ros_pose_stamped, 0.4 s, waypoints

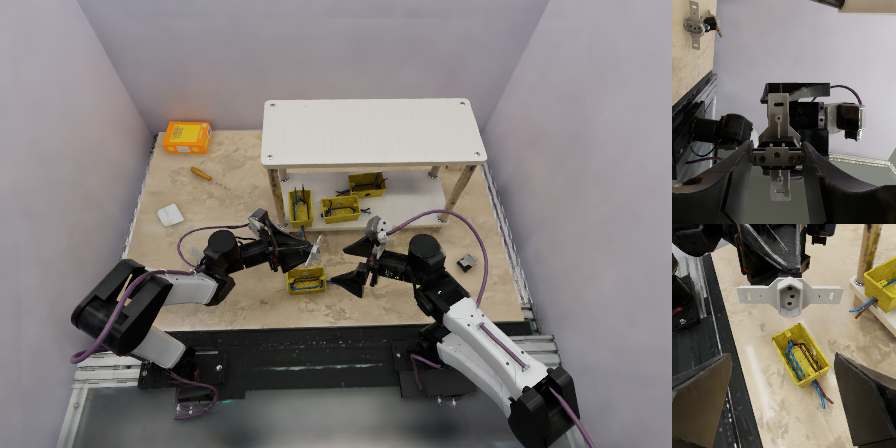R 178 -86 204, 36 92 -15, 90 -38 -20, 85. L 225 -2 195, 31 -95 -3, 25 5 97, 39. Camera -166 -26 983, 50 -6 -87, -7 -100 3
right_pose: {position: {x: 0.1784, y: -0.0859, z: 0.2035}, orientation: {x: -0.667, y: -0.360, z: -0.498, w: 0.422}}
right_gripper: {position: 0.0851}
left_pose: {position: {x: 0.2245, y: -0.0022, z: 0.1948}, orientation: {x: 0.690, y: 0.200, z: 0.022, w: 0.695}}
left_gripper: {position: 0.0390}

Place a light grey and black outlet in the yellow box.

right_pose: {position: {x: 0.1808, y: -0.0846, z: 0.2297}, orientation: {x: -0.651, y: -0.353, z: -0.524, w: 0.420}}
right_gripper: {position: 0.0860}
left_pose: {position: {x: 0.2191, y: -0.0048, z: 0.2009}, orientation: {x: 0.677, y: 0.202, z: 0.021, w: 0.707}}
left_gripper: {position: 0.0000}
